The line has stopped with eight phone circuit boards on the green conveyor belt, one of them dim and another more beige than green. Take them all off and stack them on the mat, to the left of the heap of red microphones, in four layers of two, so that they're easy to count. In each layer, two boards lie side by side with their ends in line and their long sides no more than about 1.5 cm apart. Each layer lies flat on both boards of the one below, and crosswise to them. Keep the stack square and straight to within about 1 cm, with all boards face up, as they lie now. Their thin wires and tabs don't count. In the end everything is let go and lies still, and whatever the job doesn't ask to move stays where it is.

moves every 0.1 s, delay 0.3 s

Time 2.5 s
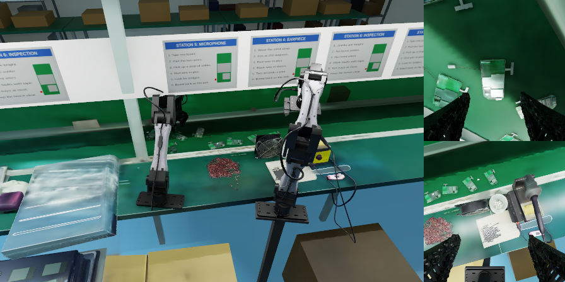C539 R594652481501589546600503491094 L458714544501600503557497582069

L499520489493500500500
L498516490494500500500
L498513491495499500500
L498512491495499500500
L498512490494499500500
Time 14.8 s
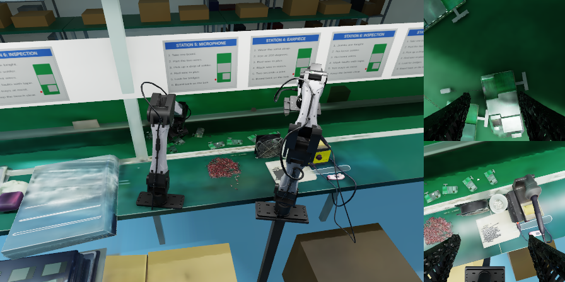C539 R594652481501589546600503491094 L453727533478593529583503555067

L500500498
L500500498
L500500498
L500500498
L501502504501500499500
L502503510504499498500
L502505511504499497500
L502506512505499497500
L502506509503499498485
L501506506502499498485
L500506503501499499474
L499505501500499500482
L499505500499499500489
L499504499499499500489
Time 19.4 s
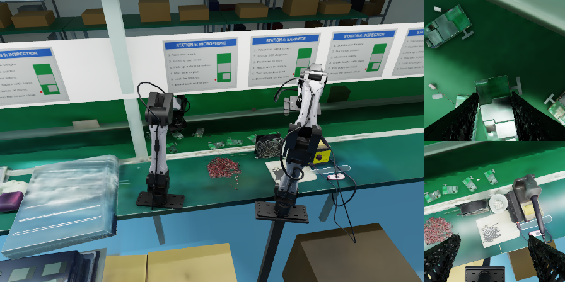C539 R594652481501589546600503491094 L453716534480592533583498555046

L537508417497528500490
L535505421498527499490
L533505421498525499490
L530507428498523499490
L525510433497520500490
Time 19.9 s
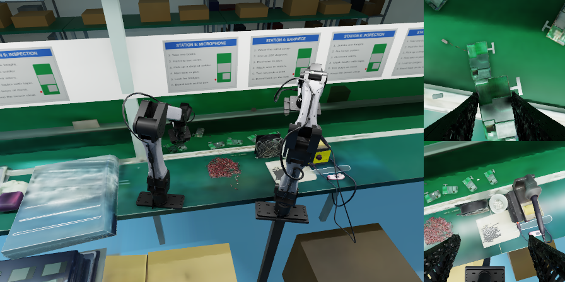C539 R594652481501589546600503491094 L463711502489593536595500530046

L519516450496515500490
L513520463497511501490
L506526477496506501490
L502528485497504502490
L499524492497501502490
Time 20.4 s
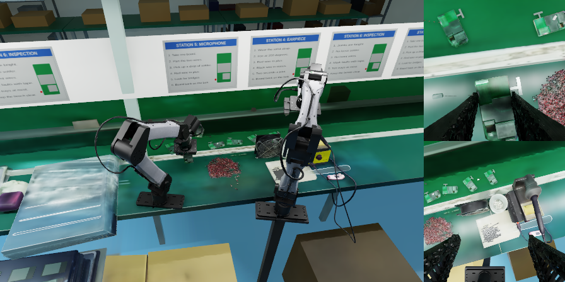C539 R594652481501589546600503491094 L474709478503591542600496501046

L500521495
L501517498
L500516497
L501513498
L501512498
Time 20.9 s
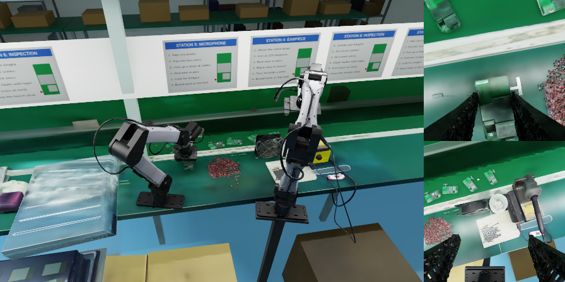C539 R594652481501589546600503491094 L473714473502592539600498498046

L501512498
L501512498
L501510498
L501506499
L501502501
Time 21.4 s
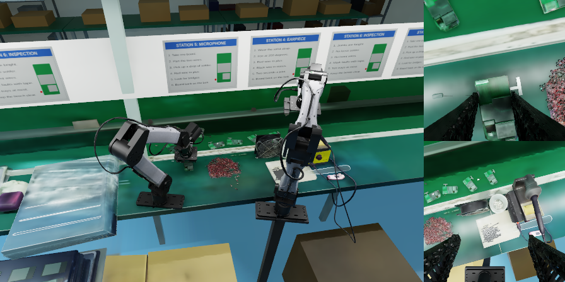C539 R594652481501589546600503491094 L474715472502592538600498498046

hold
hold
hold
hold
hold
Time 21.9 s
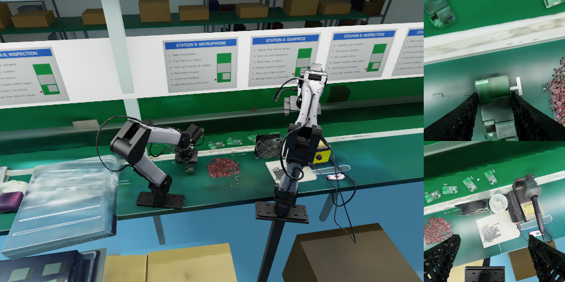C539 R594652481501589546600503491094 L474717472503592538600498497046

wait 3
L499502501
L500503502501499500490
L501505502
L502507503
L502507503
L502508502
L502506502
L502504501501499499490
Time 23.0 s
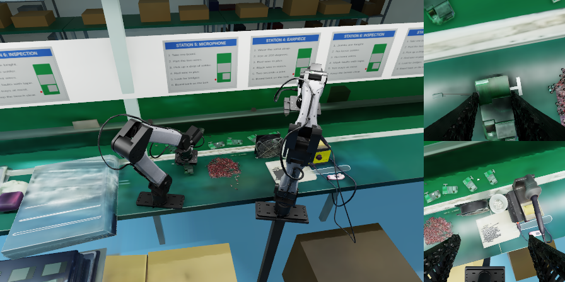C539 R594652481501589546600503491094 L473720472501593538600499498046

L502501502
L502499502
L502499502
L502499502
L502499501
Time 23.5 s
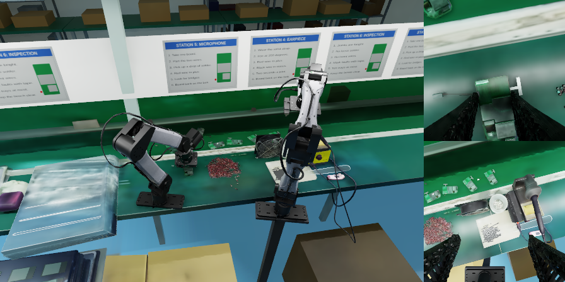C539 R594652481501589546600503491094 L473722472501593538600500499046

L502499501
L502499501
hold
hold
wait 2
L500500500500501500514
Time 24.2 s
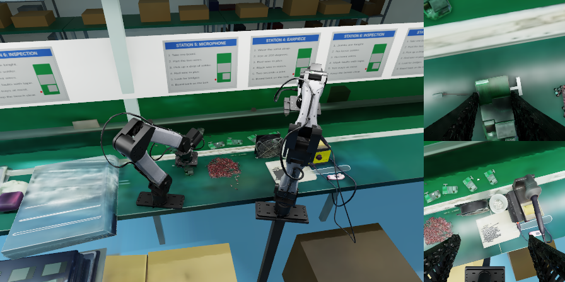C539 R594652481501589546600503491094 L474722472501592538600499499046

L500500500500501500509
L500500500500501500505
hold
hold
hold
hold
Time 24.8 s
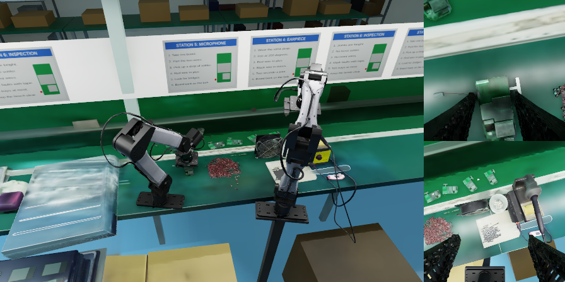C539 R594652481501589546600503491094 L474722472502592539600499499054

L500500500
hold
L500495500
L500490500
L499482498499500500500
L497475496498500501500
L498471500
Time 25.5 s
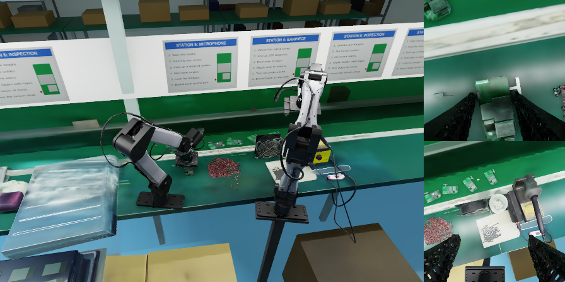C539 R594652481501589546600503491094 L474722472502592539600499498054

L498472502496500501500
L490482513493496501500
L481490524490493500500
L467498541485485499500
L460502551481480498500
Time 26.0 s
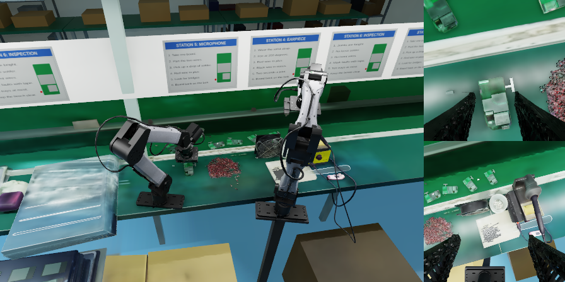C539 R594652481501589546600503491094 L474714474502592539600499498054

L459500559481478496514
L461499560482477494514
L467502553486480493509
L472507545488483492500
L482515528491488493500
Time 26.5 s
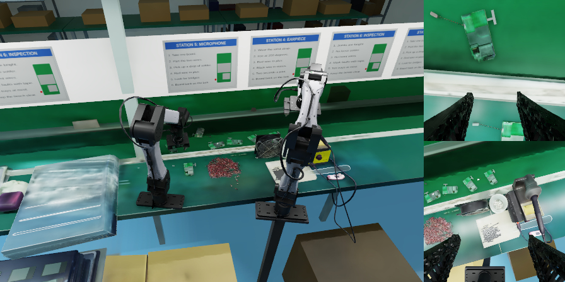C539 R594652481501589546600503491094 L459714497493597523596501527063

L489521519493491494500
L496524506494494495500
L500524504496496496500
L501519501497496497500
L501516499498497497500
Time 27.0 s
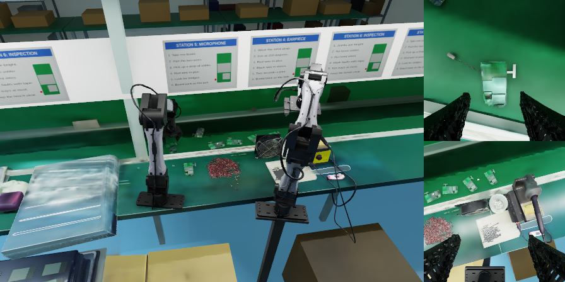C539 R594652481501589546600503491094 L449719515494599513590500543068

L501512496497497497500
L501510495497497497500
L501508495497497497500
L501508495497497497500
L501508494497497497500
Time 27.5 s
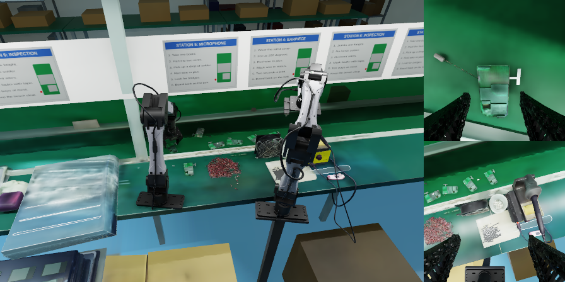C539 R594652481501589546600503491094 L449724516495599511590500544068

L501508494496497497500
L500507494497497498500
L500504496497498498500
L500501497
L500500498
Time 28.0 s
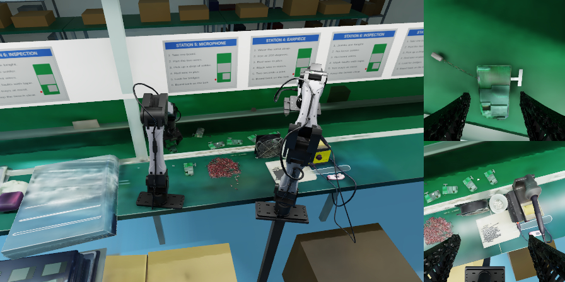C539 R594652481501589546600503491094 L449725516495599510589500545068

hold
hold
hold
L500502501500501501500
L500505502501501501500
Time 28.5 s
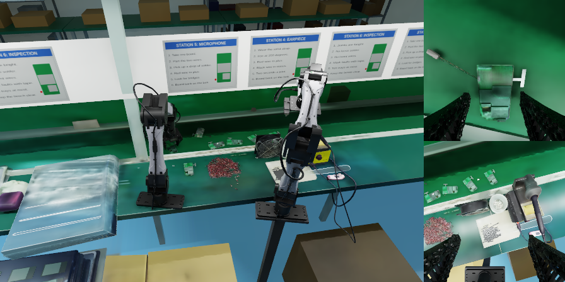C539 R594652481501589546600503491094 L449726516497600509588499547068

L501507502
L501507501501502500500
L501506500500502500484
L501506500500502500484
L501506499500501501474
L501506499500501501482
L501505497499502501490
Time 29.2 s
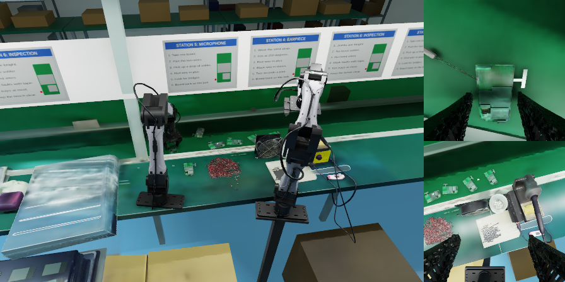C539 R594652481501589546600503491094 L449727515497600508588499547057

L501504496499502500492
L500499494498501500492
L500494492497501501492
L501483492497502501490
L501472493497502500490
L503462486498504500490
L506453483501506500490
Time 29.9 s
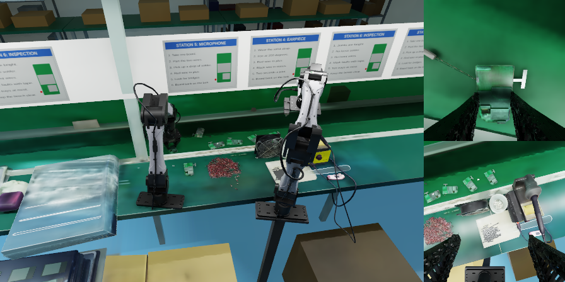C539 R594652481501589546600503491094 L449727515497600508588499547043

L514453463504510500490
L520459441504514500490
L527473415500517500490
L529481407499518501490
L526486416500517500490
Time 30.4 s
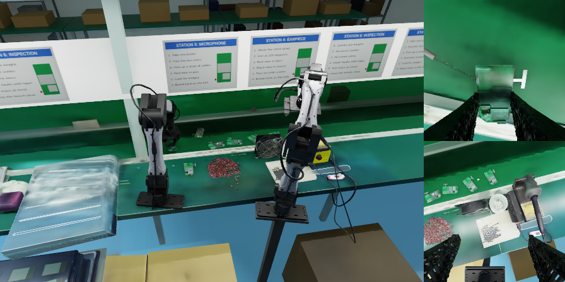C539 R594652481501589546600503491094 L450718508497600508590499543043

L522488427501515500490
L516494450502511500490
L513501464502508499490
L507507479502504500490
L504509489
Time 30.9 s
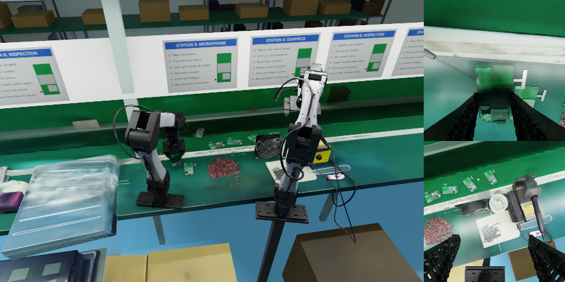C539 R594652481501589546600503491094 L460713475499600510598499522043

L502507496502501500490
L501504500503500499490
L502501503504500499490
L502499503504500499490
L502497504504500499490
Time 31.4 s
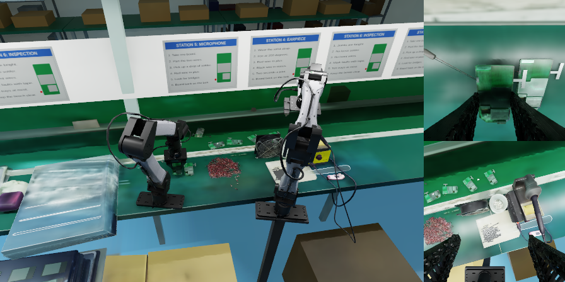C539 R594652481501589546600503491094 L461717466499600506599500516043

L502496504504500499490
L502496504503500499490
L502496504503500499490
L502496504503500500490
L502496503503500500490
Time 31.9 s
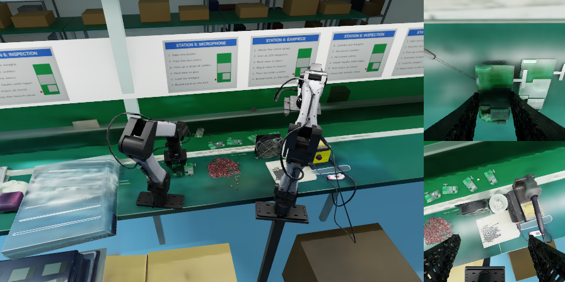C539 R594652481501589546600503491094 L461718466499600506599500516043

L502496502
L500497502
L499499502
hold
hold
hold
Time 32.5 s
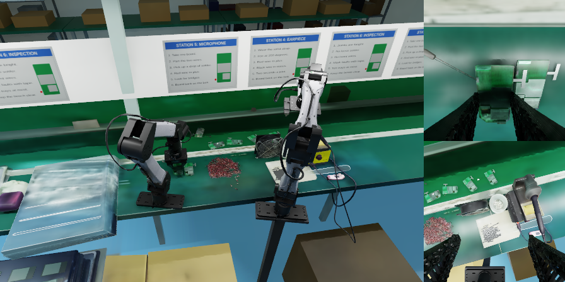C539 R594652481501589546600503491094 L462717466500600509599498516043

L499501502
L500503504501500500490
L500505504
L500508503
L499511500
L498512497
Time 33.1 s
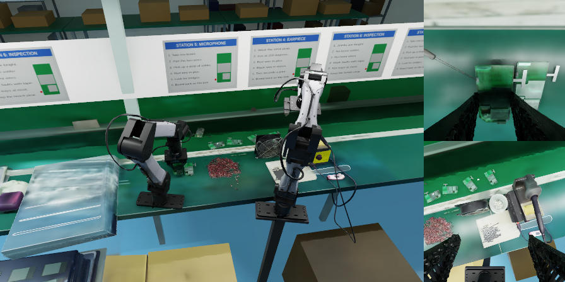C539 R594652481501589546600503491094 L462717467500599510599498516043

L497511496
L497509496
L497507497
L498505497
L498504497
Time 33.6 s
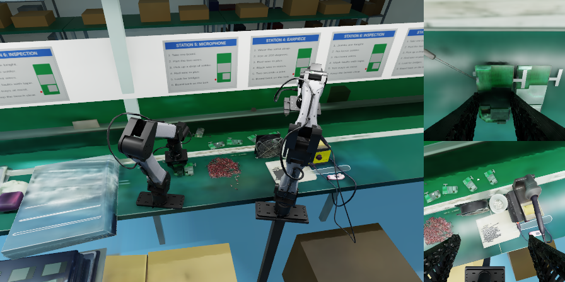C539 R594652481501589546600503491094 L462719467500599511599498516043

L498504497
L498504497
L498504497
L499503498
L499502499
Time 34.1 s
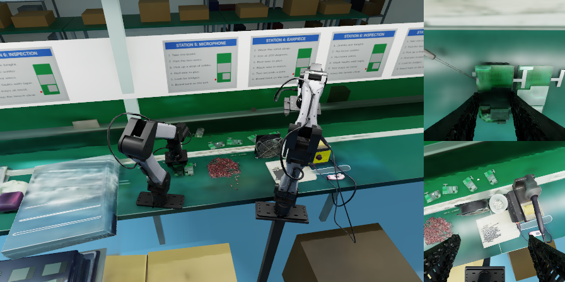C539 R594652481501589546600503491094 L462720467500599511599498516043

hold
hold
hold
L499500499499500500514
L499500500499500500507
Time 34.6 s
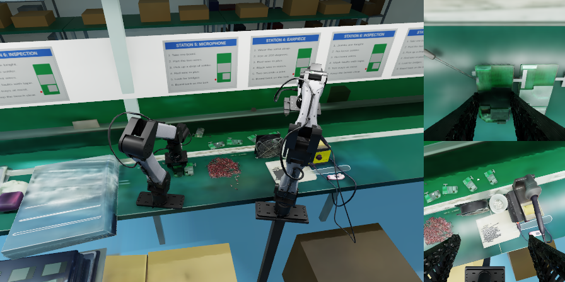C539 R594652481501589546600503491094 L462721467500599510599498516043

hold
hold
hold
hold
hold
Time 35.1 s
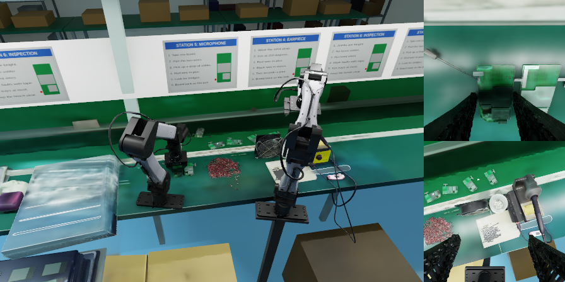C539 R594652481501589546600503491094 L462721467500600509599499516050

L501498500
L501498500
L501494500
L502489501
L501480500500500500500
L500472498499500500500
L504469500499504500500
L508472501499508499500
L525482513498522499500
L541489525498534498500
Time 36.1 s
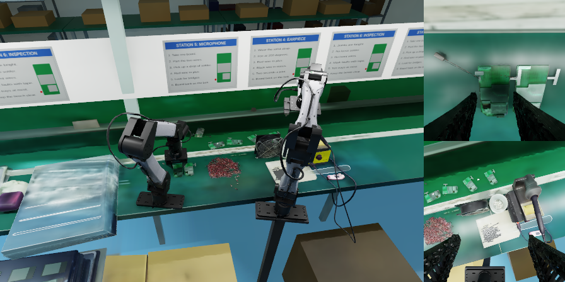C539 R594652481501589546600503491094 L462717468500599511599498516050

L559496537498548497500
L570498545498555495500
L576498551500559494518
L580497553501561492518
L579497551502561491511
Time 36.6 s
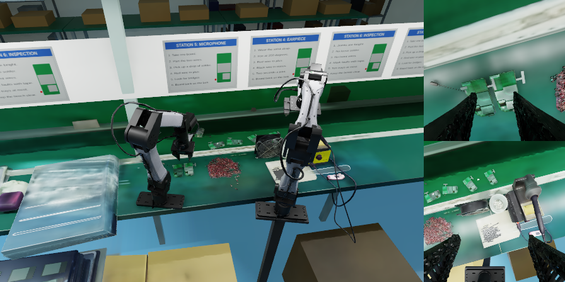C539 R594652481501589546600503491094 L471712476501600506599500483050

L578498547501561491500
L575499543501559492500
L570501536499557493500
L561502526497551494500
L554503520496546495500
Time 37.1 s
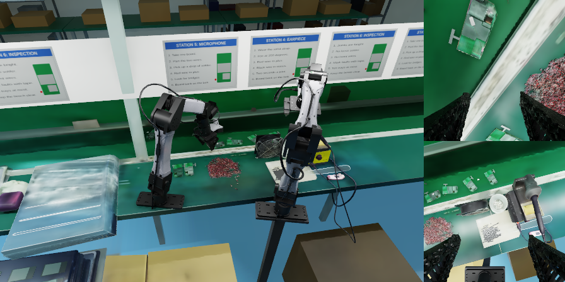C539 R594652481501589546600503491094 L496713503512599504563496423068

L544503512496538496500
L539504506496532497500
L531507501495524498500
L528511500495517498500
L522520498495512498500
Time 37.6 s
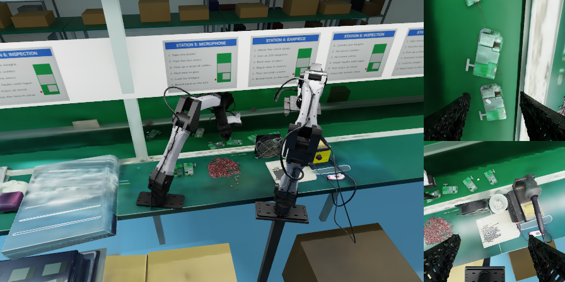C539 R594652481501589546600503491094 L517713525520598503513500401068

L520527497495508498500
L517530494495505499500
L516530494495504498500
L513525490495503499500
L512520489495503498500
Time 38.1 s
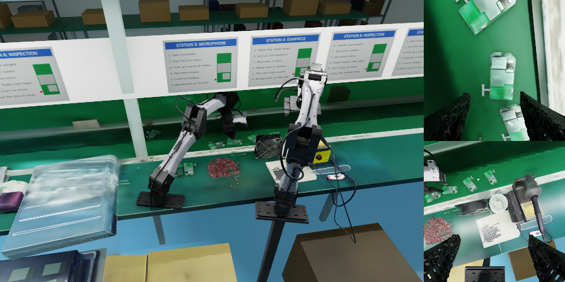C539 R594652481501589546600503491094 L524718534522597503498503400068

L512512489496503498500
L512510489496503498500
L512510489496503498500
L512509489496503497500
L512507490497503497500
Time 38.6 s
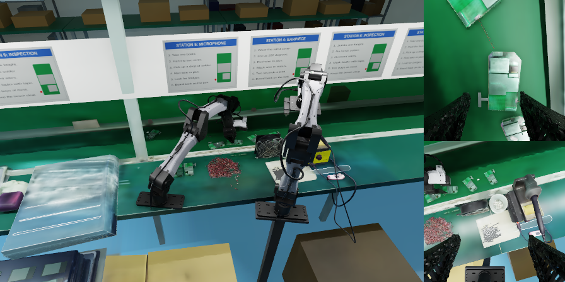C539 R594652481501589546600503491094 L524724534520598500497500400068

L512506490497502497500
L510506491497502498500
L507507493497501499500
L503506496
L500503500
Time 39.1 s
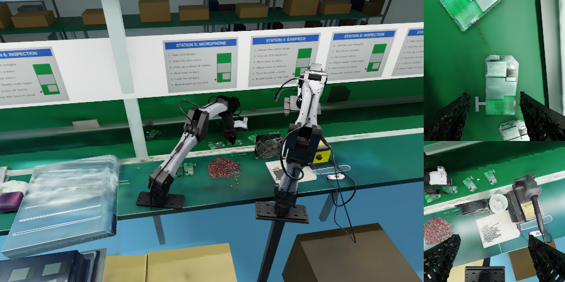C539 R594652481501589546600503491094 L526725532522598498495499400068

L499499502
L499499502
L499499502
L499499502
L499498502
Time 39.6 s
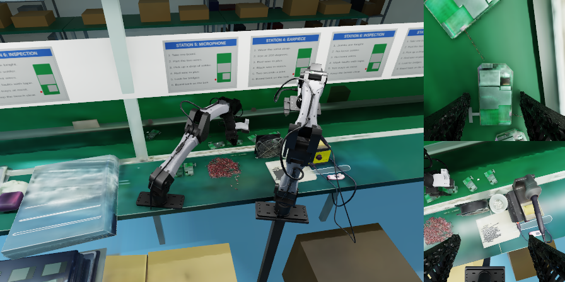C539 R594652481501589546600503491094 L528727531522597496494497400068

L499499502
L499499501
L499499501
L499498501
hold
hold
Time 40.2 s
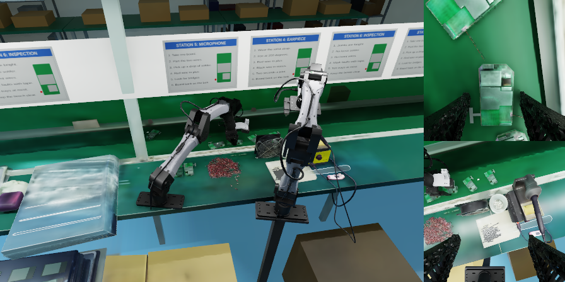C539 R594652481501589546600503491094 L528727531523597496494498400068

hold
L498501499
L499501499
L500503499501500500500
L501505499
L500506498
L499507497
L498507496500501500484
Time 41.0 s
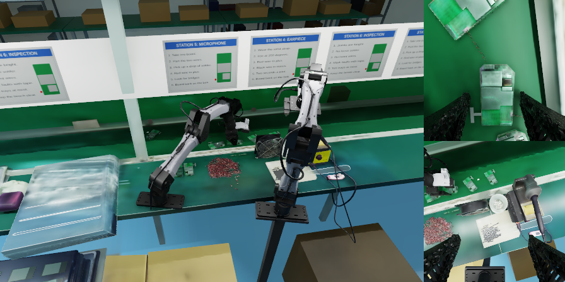C539 R594652481501589546600503491094 L528727531523597496494498400068

L498507496499501501484
L498507496499501501474
L498507496499501502482
L497506495498501502490
L496505494498501502492
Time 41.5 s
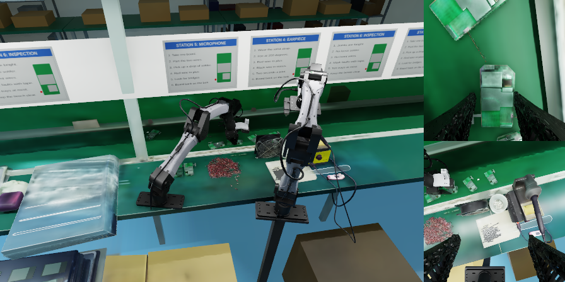C539 R594652481501589546600503491094 L528727531524597498495499400049

L495500493498501503492
L495495491497501503492
L493484490498501503490
L493474489
L492465489500501501490
L491455488
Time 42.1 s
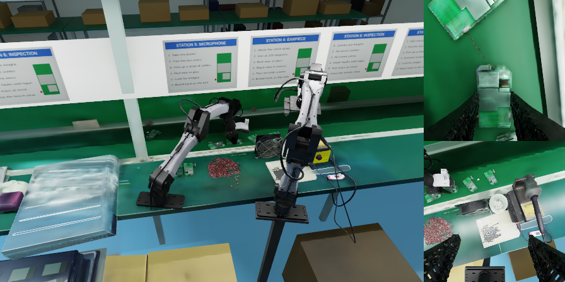C539 R594652481501589546600503491094 L528727531524597497495498400043

L484454482501501499490
L476455475500501500490
L465463467499500500490
L462471465501500499490
L454476461502499498490
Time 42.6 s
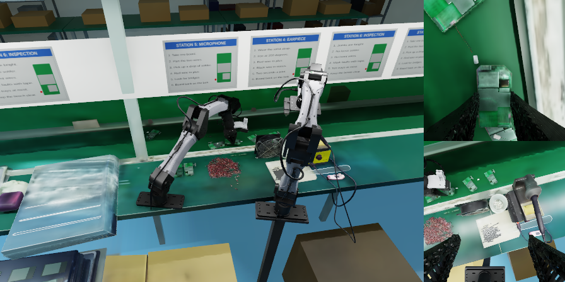C539 R594652481501589546600503491094 L524722525520598491495492400043

L452477462504499496490
L448478458506498495490
L446479455507498494490
L442481449508497493490
L441483447509497493490
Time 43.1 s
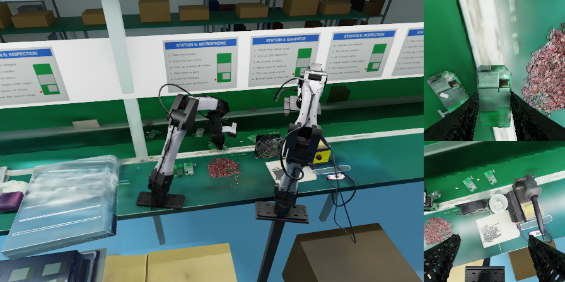C539 R594652481501589546600503491094 L505716505515597483499483401043

L441486445511496494490
L443489446512495494490
L452494454512495495490
L459498463511495496490
L473505477510497497490
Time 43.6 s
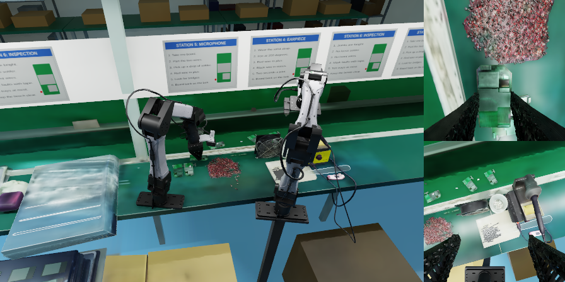C539 R594652481501589546600503491094 L478711479519598488507487401043

L481512484509498498490
L490517492506500498490
L495519498506501498490
L498516500505502498490
L499514498503502499490
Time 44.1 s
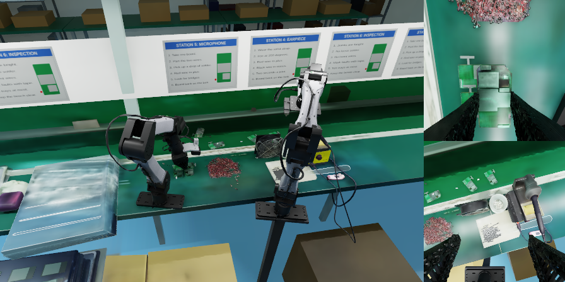C539 R594652481501589546600503491094 L464712465522598499517495402043

L500509499503502499490
L500506499503502499490
L500504500503502499490
L500504499
L500504498
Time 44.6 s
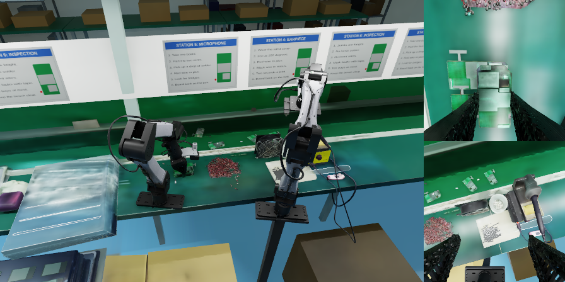C539 R594652481501589546600503491094 L463717464522597500517496402043

L500504498
L500502499
hold
L500498501
hold
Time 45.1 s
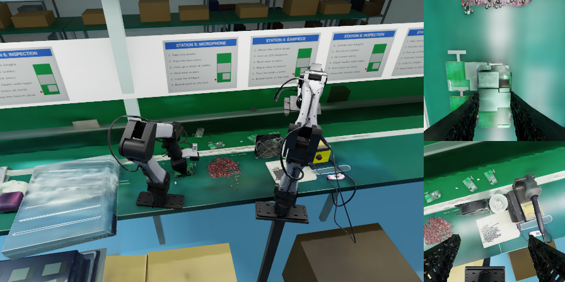C539 R594652481501589546600503491094 L463718464522597500516496401043

hold
hold
hold
L500501500500498500490
L501503501
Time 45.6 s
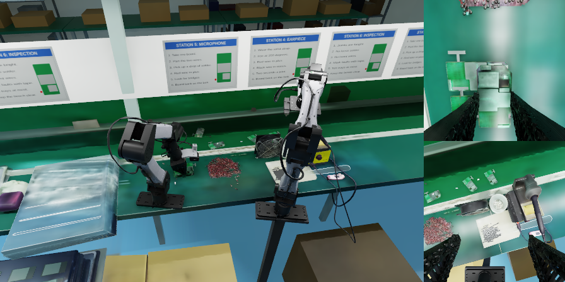C539 R594652481501589546600503491094 L463718464523597502515498401043

L501504501500497500490
L501505501
L500505500
L500505499
L500503499
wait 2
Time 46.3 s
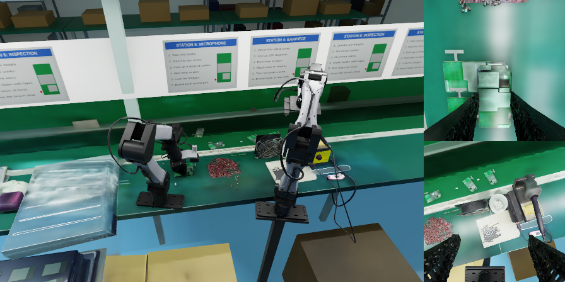C539 R594652481501589546600503491094 L463719463523597502516499401043

hold
L500500501499499500514
L500501501499499500509
L500500500499499500506
hold
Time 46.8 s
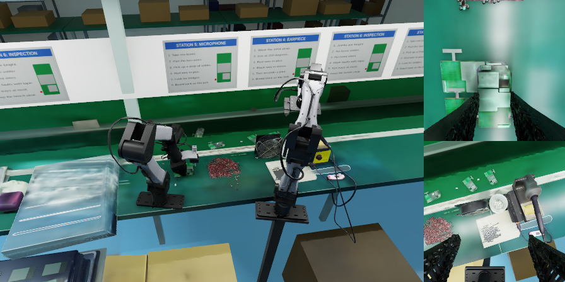C539 R594652481501589546600503491094 L463720463523597502517498401044

L500496500
L500491500
L500482499
L499474498498500501500
L493470500498496505500
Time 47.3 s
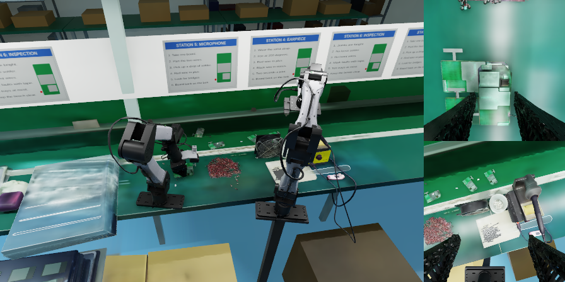C539 R594652481501589546600503491094 L463720463523597502518498402052

L487473501496491509500
L470482512494479522500
L455489523493468533500
L443490538495457544500
L436489545498450551500
